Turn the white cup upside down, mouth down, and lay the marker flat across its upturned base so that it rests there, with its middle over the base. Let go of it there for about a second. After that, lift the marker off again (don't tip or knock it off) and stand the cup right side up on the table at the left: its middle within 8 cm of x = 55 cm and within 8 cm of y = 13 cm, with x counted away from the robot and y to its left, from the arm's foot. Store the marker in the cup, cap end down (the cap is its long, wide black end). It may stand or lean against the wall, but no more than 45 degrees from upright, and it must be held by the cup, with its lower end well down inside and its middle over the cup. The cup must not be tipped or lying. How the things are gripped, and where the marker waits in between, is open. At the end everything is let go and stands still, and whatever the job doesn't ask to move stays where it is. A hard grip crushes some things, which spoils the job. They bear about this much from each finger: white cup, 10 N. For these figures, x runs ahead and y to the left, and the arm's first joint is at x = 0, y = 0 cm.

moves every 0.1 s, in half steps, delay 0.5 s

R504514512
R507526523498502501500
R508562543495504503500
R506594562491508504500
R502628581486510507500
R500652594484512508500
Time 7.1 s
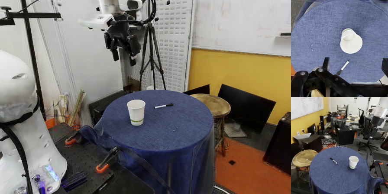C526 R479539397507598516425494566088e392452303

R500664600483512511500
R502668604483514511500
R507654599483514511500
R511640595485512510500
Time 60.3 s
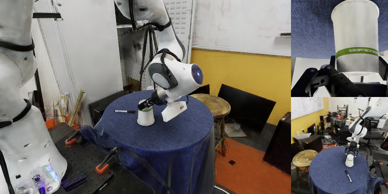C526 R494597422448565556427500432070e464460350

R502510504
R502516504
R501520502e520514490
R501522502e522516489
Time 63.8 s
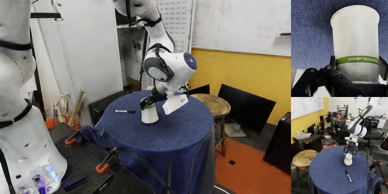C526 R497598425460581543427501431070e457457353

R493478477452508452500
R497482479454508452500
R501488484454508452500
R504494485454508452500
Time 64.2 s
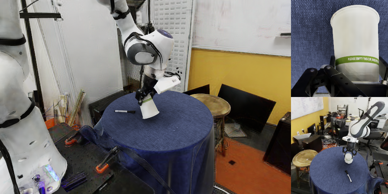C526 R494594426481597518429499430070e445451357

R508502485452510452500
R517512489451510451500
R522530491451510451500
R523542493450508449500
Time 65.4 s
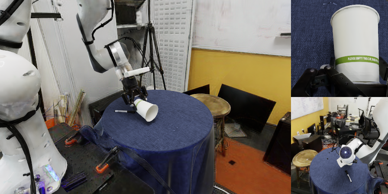C526 R491605423543576452428497430070e440461381

R519474493498504487500
R516474492498504487500
R513478494500504491500
R507482496499502494500
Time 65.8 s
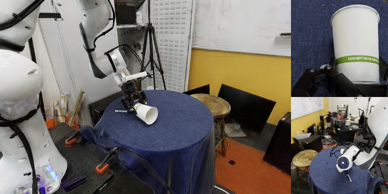C526 R491608423546572448428496431070e440466387

R504488498
R501490497
R499496498
hold
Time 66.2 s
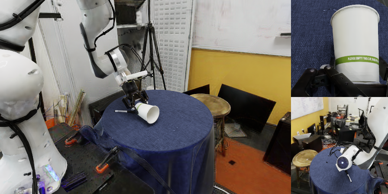C526 R493606422548570447427499432070e440466387

hold
R498502496
R498502496
R496502497
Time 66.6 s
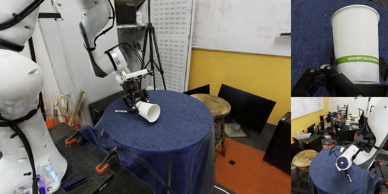C526 R494605422549569447427500432070e440465387

R496500497
hold
hold
hold
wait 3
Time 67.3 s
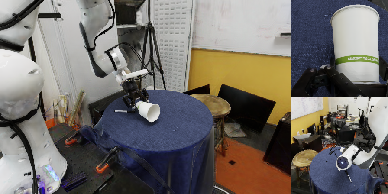C526 R494605422549569446427500432070e440465387

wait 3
R502508504
R506514508
R506526508
R507538510
R505546506
R504550507
R504546509
R504540509
R506530513
R507524514
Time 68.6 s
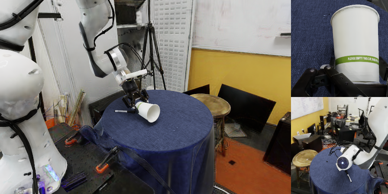C526 R493606421549568446427499432070e440466387

R508522516
R508522516
R508522516504500500518
R508520512503500501518
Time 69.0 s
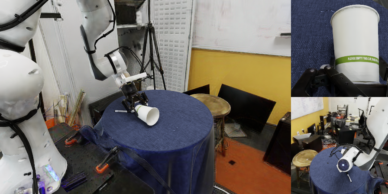C526 R493609420549568446427498432070e441467388

R506514508502502499515
R503508505502502499506
R502502504
hold
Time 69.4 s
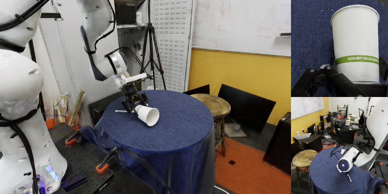C526 R493610421549569446427499432073e441468389

hold
hold
R499498498
R499498498
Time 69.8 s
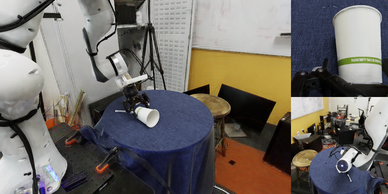C526 R494612422549569447426500432088e442469390

R499498498
R499498498
R499498498
R499498498
R497498499
R497498499
R499498498
R499498498
R499498498
R499498498
R499498498
R499498498
R499498498
R498498496
R495492498
R493486499
R487470504
R480456505502500504500
R478444504508500512500
R475436499514500520500
R483438493528498533500
R492442484539498543500
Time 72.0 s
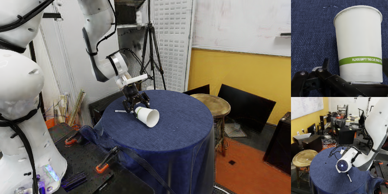C526 R494611423549569447427501432088e441468389

R501444475545498551500
R505442469551498553500
R504442471553496554500
R501444475553494552500
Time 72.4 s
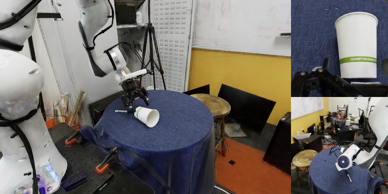C526 R492604425546575453427502432088e439462382

R500444478553492549500
R500448482553492549500
R503460487553492549500
R508474494555492549500
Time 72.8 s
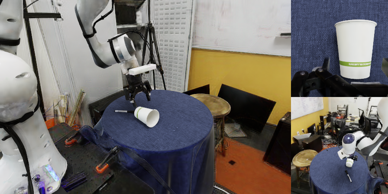C526 R494596423523594475425500433088e439452366

R511500499555490549500
R508520503554490551500
R507532510552490550500
R510540520551490549500
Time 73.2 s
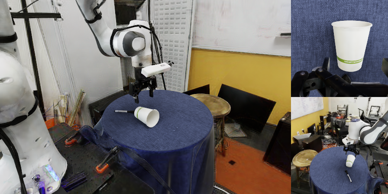C526 R495589419496600503425499434088e437447355

R507538523542490540500
R502530526535492530500
R500516531526492521500
R499504534520492513500
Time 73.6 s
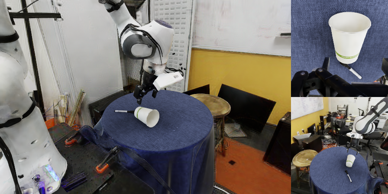C526 R497589414475593528425500434088e441448351

R500494536515494508500
R499490534512494507500
R498490532512494507500
R497490530512494507500
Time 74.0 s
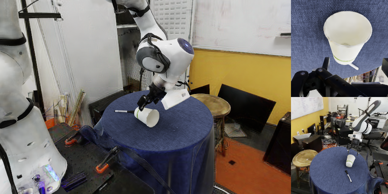C526 R497595412462583540426498433088e450452351

R501494524510496506500
R503500514506498504500
R503504505
hold
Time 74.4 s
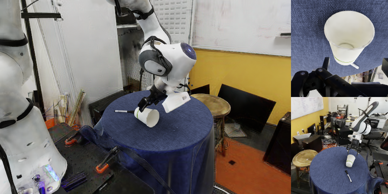C526 R497595414460582541427499432088e452453351

hold
hold
R497496499
R497496499
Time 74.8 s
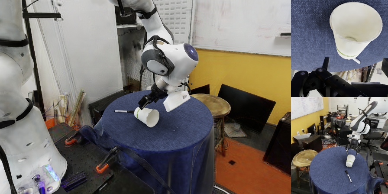C526 R497594417457579544428500431088e454454351

R499496498
R499496498
R499496498
R499496498
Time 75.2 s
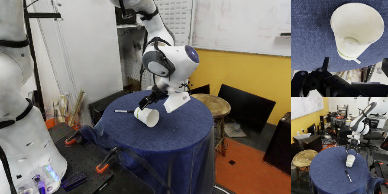C526 R497595417457579544428500430088e455455351

hold
R504506503
R507516505
R509532505
R509548505
R504552500
R503552496
R505542497
R508532498
R511524499
R512520501
R512518501500502496489
R512518501500502496489
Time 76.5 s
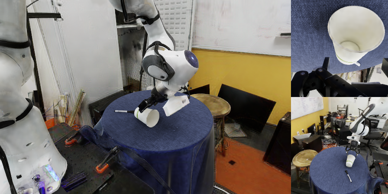C526 R496599417456578544428499431088e457456352

R507516501499502498492
R504514500
R504508503
R502502504
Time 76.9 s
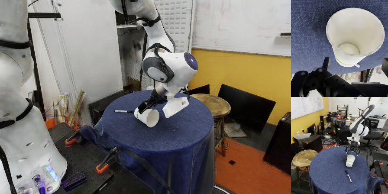C526 R496600417456578545428499431086e458457352

hold
hold
hold
hold
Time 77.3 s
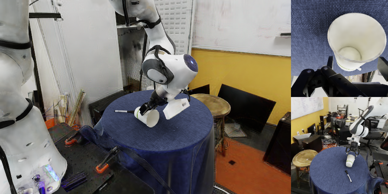C526 R497602416457579545427500431077e459457353

R500502500
R503504501
R504510503
R504516503
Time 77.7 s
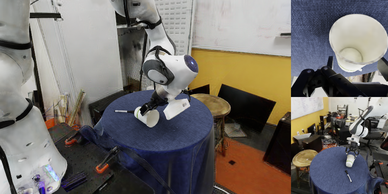C526 R497602417457579545427500431077e460458353

R502520504
R501524502
R501524502
R500524500
R500522500
R496518497
R498518496
R498518496
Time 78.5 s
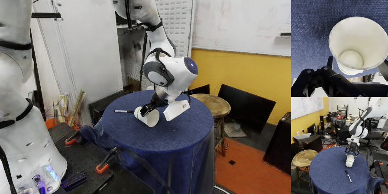C526 R498605417457579545427499432077e461459353

R498516496
R498516496
R498516496
R498516496
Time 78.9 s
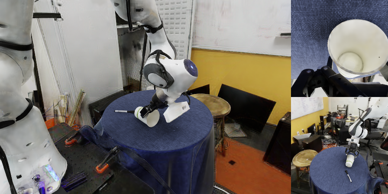C526 R497606417457578545427500432077e462460354

R498516496
R498516496
R498516496
R498516496
R498516496
R498516496
R498516496
R498510496
R498504496
R497488504496498496500
R494472510492496493500
R484450526482494482500
R475430539471490474500
R460416553459488462500
R446408562453488454500
R440412563452488448500
R438422560453490445500
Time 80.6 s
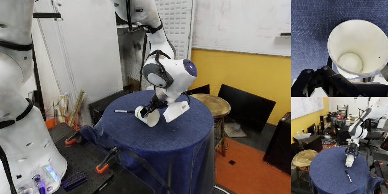C526 R498606419459580544428501431077e460459355

R444438554455490444500
R453450550456492443500
R462464550458492443500
R469470555460494442500
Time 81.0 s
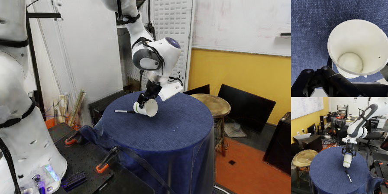C526 R493597431474594523435500424077e449454360

R476480561459494440500
R485490568458494438500
R490504574461496435500
R494516579462496432500
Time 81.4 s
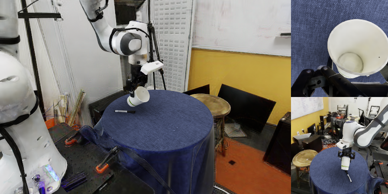C526 R482590443501600500443500418077e437451365

R498522572465496435500
R502522568472496438500
R511512550479500448500
R521500534486502458500
